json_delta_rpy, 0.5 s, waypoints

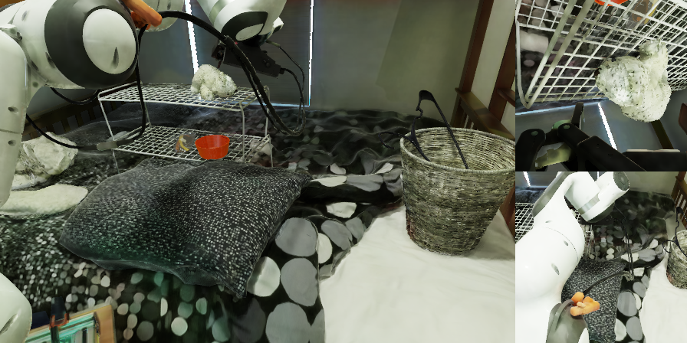R 569 601 419, -6 74 -67, -92 22 33, 88. Camera 240 -366 617, 33 82 -47, 92 -40 -5

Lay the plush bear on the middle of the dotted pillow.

{"arm": {"position": {"x": -9.0, "y": 93.3, "z": -68.5}, "rotation": {"roll": 2.1, "pitch": -0.9, "yaw": -2.7}}}
